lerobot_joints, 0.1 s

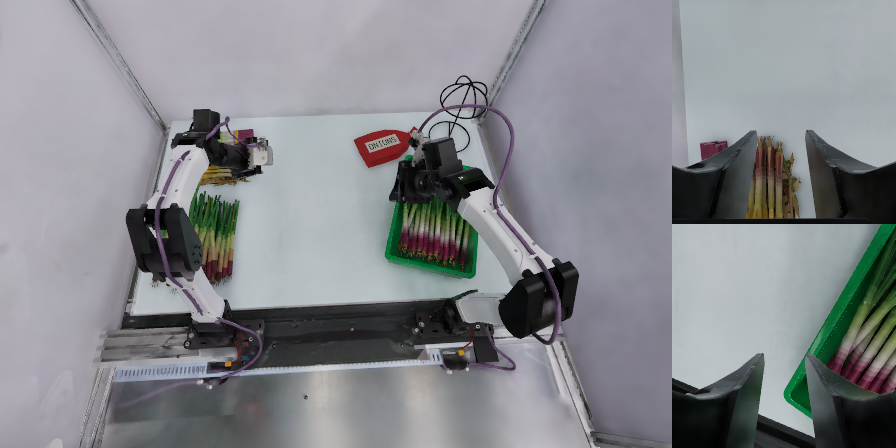R joints 17 74 65 -41 -11 18, 299 -166 192, 54 37 -75, 17 -93 -34, 34. L joints -2 103 89 -49 43 88, 429 205 180, 31 -69 -65, -90 0 -43, 41. Camera -169 13 963, 45 -1 -89, -5 -100 -1
{"right_j1.pos": 17.3, "right_j2.pos": 74.1, "right_j3.pos": 65.3, "right_j4.pos": -41.2, "right_j5.pos": -10.9, "right_j6.pos": 18.2, "right_grip.pos": 40, "left_j1.pos": -1.8, "left_j2.pos": 103.4, "left_j3.pos": 89.1, "left_j4.pos": -49.4, "left_j5.pos": 42.7, "left_j6.pos": 88.2, "left_grip.pos": 48}

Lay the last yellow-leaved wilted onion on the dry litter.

{"right_j1.pos": 17.3, "right_j2.pos": 74.1, "right_j3.pos": 65.3, "right_j4.pos": -41.2, "right_j5.pos": -10.9, "right_j6.pos": 18.2, "right_grip.pos": 40, "left_j1.pos": -3.8, "left_j2.pos": 99.8, "left_j3.pos": 87.7, "left_j4.pos": -47.8, "left_j5.pos": 39.6, "left_j6.pos": 85.3, "left_grip.pos": 48}
